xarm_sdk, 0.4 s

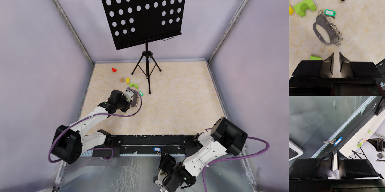R -78 -65 43, 33 47 -82, 40 71 58, 9. L 244 170 67, 49 -44 -76, -66 -75 1, 17. Camera -111 19 860, 48 3 -87, 0 -100 -4
right.set_servo_cartesian([-77.7, -64.5, 42.6, 144.8, 2.5, 148.8])
right.set_gripper_position(89)
left.set_servo_cartesian([243.6, 170.2, 66.7, 179.4, -40.7, -41.0])
left.set_gripper_position(165)

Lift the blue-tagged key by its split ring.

right.set_servo_cartesian([-73.4, -62.8, 30.2, 144.3, 0.8, 154.0])
right.set_gripper_position(80)
left.set_servo_cartesian([243.4, 170.3, 66.5, 179.4, -40.7, -41.0])
left.set_gripper_position(159)
